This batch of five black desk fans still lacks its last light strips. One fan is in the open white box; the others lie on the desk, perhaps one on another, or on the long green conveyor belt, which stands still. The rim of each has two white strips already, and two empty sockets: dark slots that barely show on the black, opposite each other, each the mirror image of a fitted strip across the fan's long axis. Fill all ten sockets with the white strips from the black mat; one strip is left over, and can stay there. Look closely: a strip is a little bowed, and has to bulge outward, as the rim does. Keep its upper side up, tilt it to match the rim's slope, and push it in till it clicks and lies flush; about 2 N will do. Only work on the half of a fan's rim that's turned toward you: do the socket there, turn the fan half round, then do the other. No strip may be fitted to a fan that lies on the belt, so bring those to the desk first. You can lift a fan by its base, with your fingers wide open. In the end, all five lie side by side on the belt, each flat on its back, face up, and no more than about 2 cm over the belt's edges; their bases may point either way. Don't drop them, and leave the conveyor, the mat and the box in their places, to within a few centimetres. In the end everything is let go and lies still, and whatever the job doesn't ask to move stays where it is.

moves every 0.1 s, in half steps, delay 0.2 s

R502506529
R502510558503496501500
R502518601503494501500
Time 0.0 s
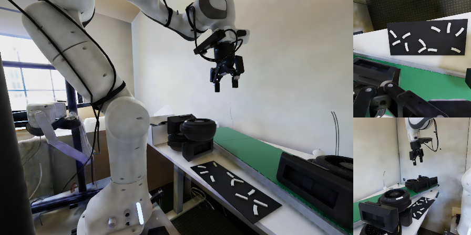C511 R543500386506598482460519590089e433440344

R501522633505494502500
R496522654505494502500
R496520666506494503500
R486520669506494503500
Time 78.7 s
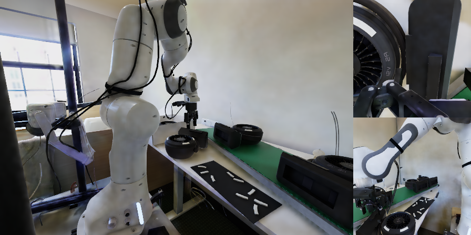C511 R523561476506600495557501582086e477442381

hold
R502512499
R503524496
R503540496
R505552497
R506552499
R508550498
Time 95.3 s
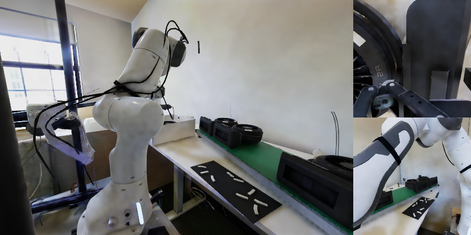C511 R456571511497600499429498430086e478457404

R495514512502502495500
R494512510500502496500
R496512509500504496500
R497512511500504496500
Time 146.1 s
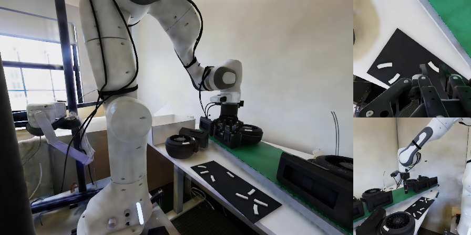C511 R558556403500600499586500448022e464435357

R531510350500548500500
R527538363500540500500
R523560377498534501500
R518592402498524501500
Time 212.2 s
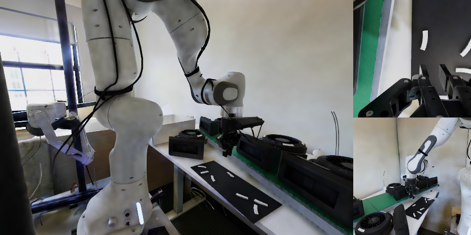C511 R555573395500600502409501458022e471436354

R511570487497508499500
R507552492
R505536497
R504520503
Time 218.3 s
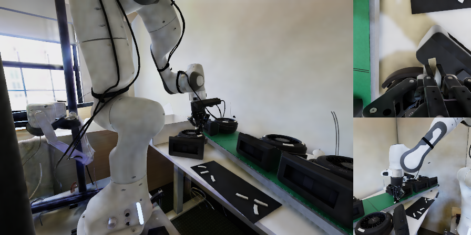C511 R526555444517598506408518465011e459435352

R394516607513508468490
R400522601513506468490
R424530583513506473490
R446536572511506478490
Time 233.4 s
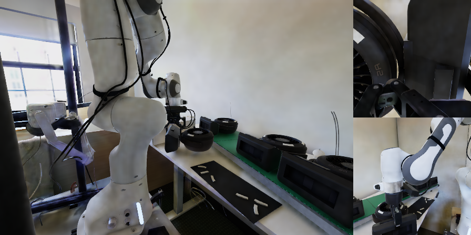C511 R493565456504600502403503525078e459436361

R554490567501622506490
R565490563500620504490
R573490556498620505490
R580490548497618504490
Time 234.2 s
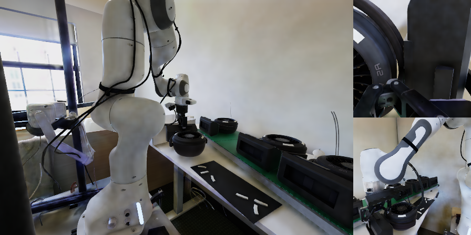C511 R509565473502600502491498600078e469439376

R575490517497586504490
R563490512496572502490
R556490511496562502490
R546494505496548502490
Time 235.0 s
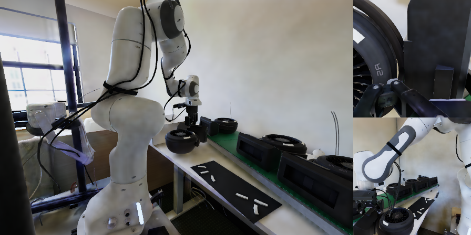C511 R523566478501600501555498584078e475443384

R517520493498508501490
R516516496
R516514496
R516510496
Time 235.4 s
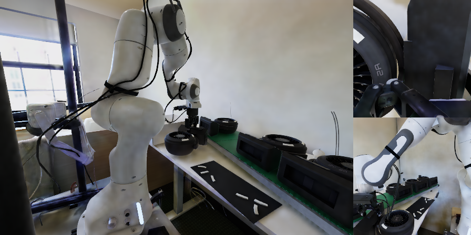C511 R523571478500600500558500581078e477444386

R516506496
R514506492
R512504489
R510506485
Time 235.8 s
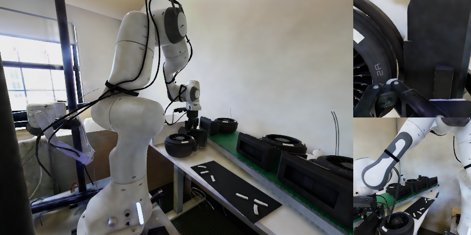C511 R523574478500600500558500581078e478445388

R510510481
R510508481
R510508481
R510508481
R510508481
R510508481
R510508481
R510508481
R510508481
R504508491500502500514
R500508500500502500508
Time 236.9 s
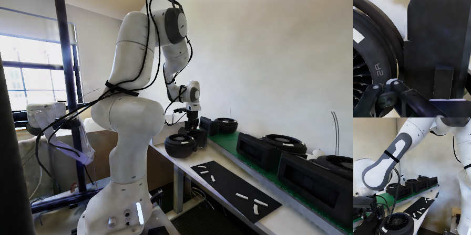C511 R523574478500600500558500581078e478446388

R500498500500502500508
R500486500
R501462497498500501500
R502438492498498501500
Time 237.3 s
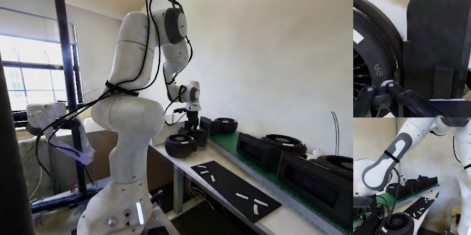C511 R523574478500600500559500581086e478445387

R508416468498486501500
R513404448498472501500
R526414409496450502460
R538430376496436502460
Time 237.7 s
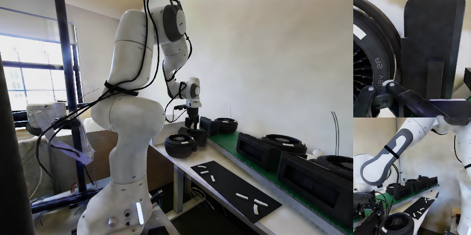C511 R524565479501600501555499584086e476443384

R543456343497424504460
R543476325497416504460
R539488318498414505460
R534494318500414504470
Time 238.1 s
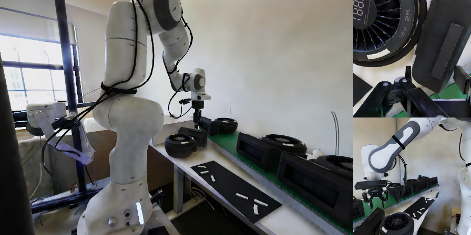C511 R533556462502600499523500597052e472439373

R532498322500418504481
R530500327502422504490
R529508330504426503500
R530514332505430502500
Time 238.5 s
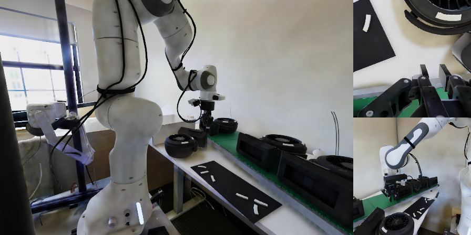C511 R542556437500600498482502598022e468436362

R529524333504434500500
R527530334504436500500
R523534336504440500500
R522534338503442501500
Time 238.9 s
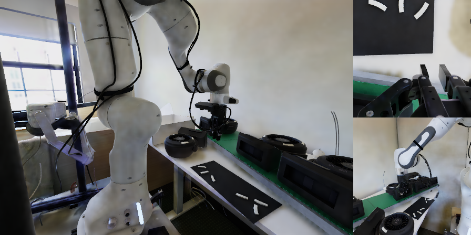C511 R549559413500600498451502587022e465435354

R521534339504446500500
R519534340504448500500
R515536342504452500500
R515536342504454500500
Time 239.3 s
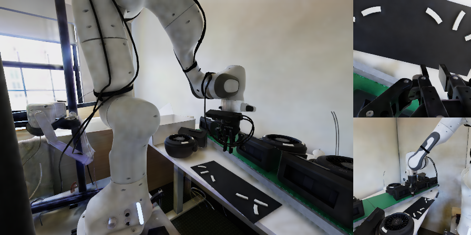C511 R555565388500600498430501571022e464435348

R515536345504458498500
R515538345504460498500
R513546359502466499500
R514554373502470499500
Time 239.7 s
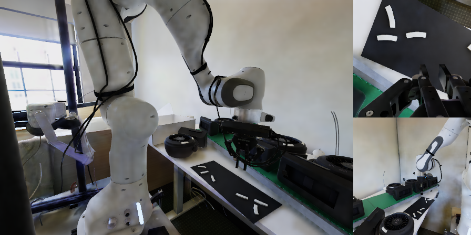C511 R558570364500600499417501556022e465436345

R510564404500476500500
R506572431501482502500
R502572461501488502500
R500568479500492500500
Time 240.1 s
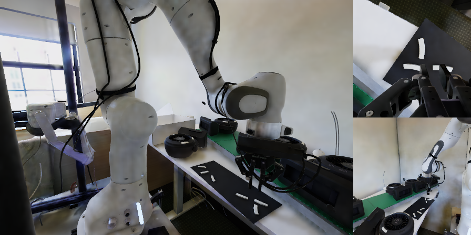C511 R560577347501600500411501545022e471436346

R500554491
R500542496
R498526496
R498514496
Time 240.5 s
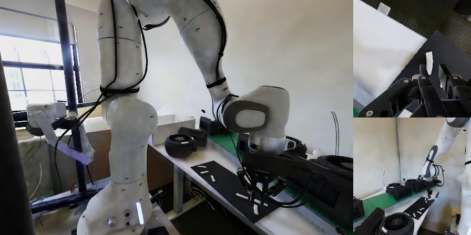C511 R560585345500600499410501543022e478438351

R499506498
hold
hold
hold
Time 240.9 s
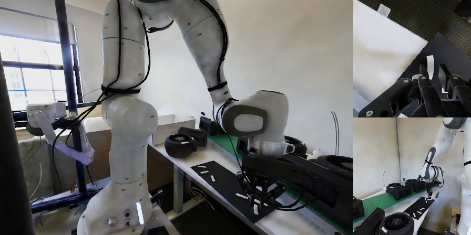C511 R560587345500600498410501543022e481438354

R499506498
R497510499
R498514501
R499516503
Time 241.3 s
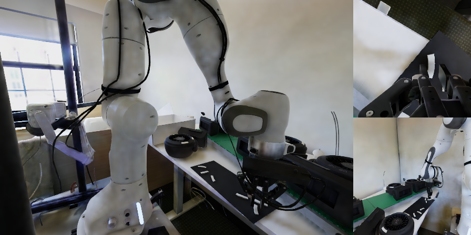C511 R561587345501600500409501542022e481438354

R499516503
R499516503
R499514503
R500512504
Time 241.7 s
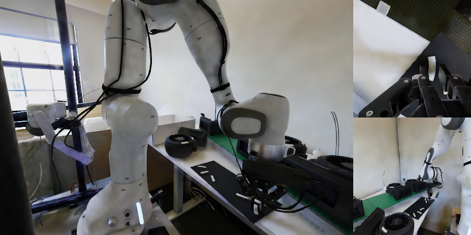C511 R561589345501600500409501542022e483439355

R500508504
R500504504
R502502504
R502502504
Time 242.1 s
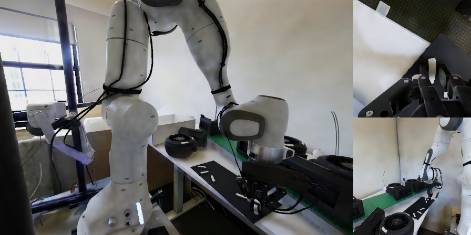C511 R560590345501600500409501542022e484439357

R502502504
hold
hold
hold
hold
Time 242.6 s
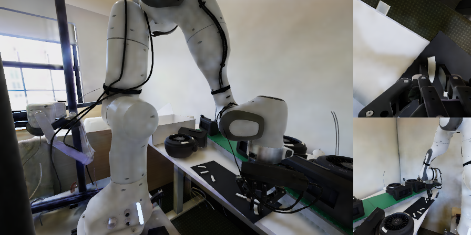C511 R560590346501600500409501542022e485439357

R501498497
R501498497501502502478
R502498499501502502478
R502498499501500502481
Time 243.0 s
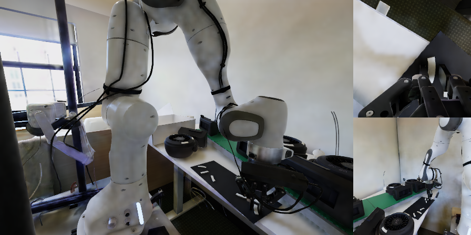C511 R560591345501600500409501542019e485440357

R500498500501500502489
R498500501501500502489
R496500502501500502489
hold
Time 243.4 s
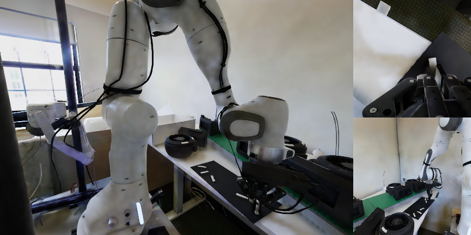C511 R561590345501600500410501543011e485440357

hold
hold
hold
R500486500
R498470501
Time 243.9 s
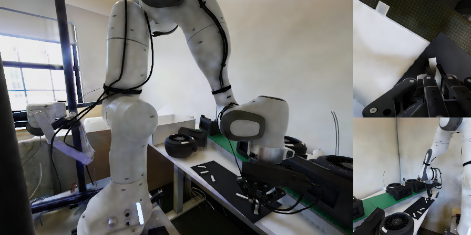C511 R561590345500600500410500543011e484439357

R490448515
R479428529501498497490
R458418566503496496490
R436416593506494494490
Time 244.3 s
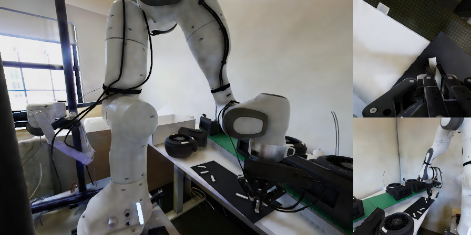C511 R561587346499600498409500540011e480438354

R415424625507492492490
R401432641506490490490
R398438649505488488490
R401442650505488488490
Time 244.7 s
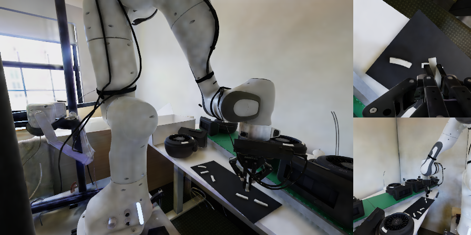C511 R554576361500600498406500535011e466436345

R406446650502488487490
R410450650501488486490
R407454649500488484490
R403456645500488484490
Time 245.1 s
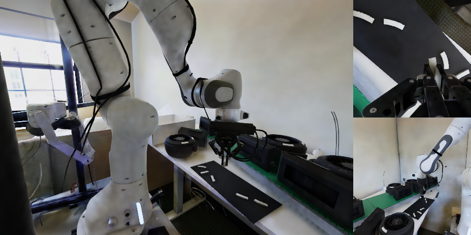C511 R542568384505600499404505528011e453437339

R394458636500490484490
R385458629502490483490
R376462621501490481490
R368466614501490481490
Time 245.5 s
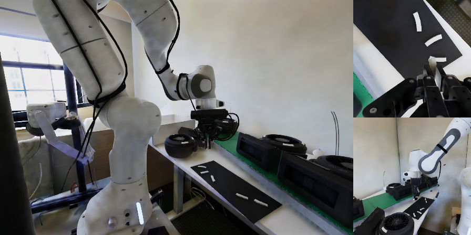C511 R529561406513599499403513520011e447438336

R361474604500490479490
R357480597501490477490
R358490594500490475490
R360496595499490473490
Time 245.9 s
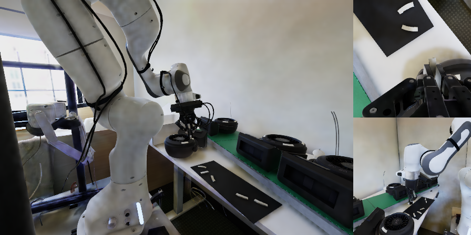C511 R510556425523597499403523511011e443439334

R372502596498492471490
R385508602498492471490
R412522590496492475490
R431536580496494480490
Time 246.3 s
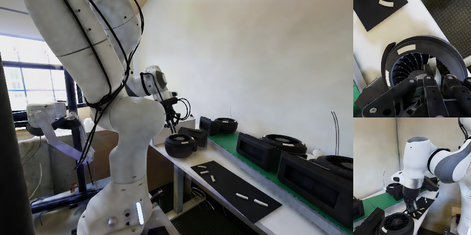C511 R489555438537593500407537504011e441439337

R464544556498498488490
R486548537498502492490
R503540523
R508530519
